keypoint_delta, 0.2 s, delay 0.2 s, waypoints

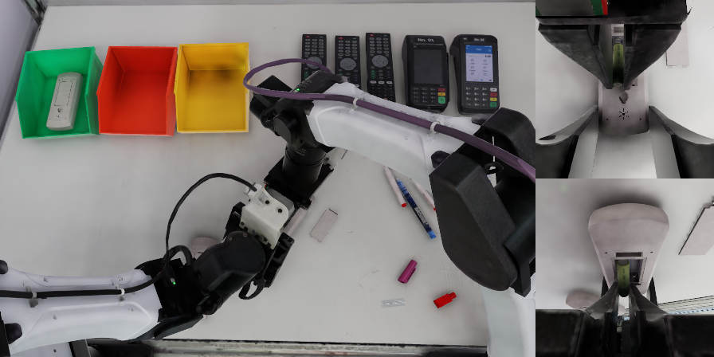R -5 668 239, -13 97 -18, 81 0 -59, 9. L -26 684 202, 49 57 67, 80 1 -59, 49. Camera 703, -3 91 42, 100 4 0

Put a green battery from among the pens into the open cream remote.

R500500503509502498498502506 L500499500485502511516502489
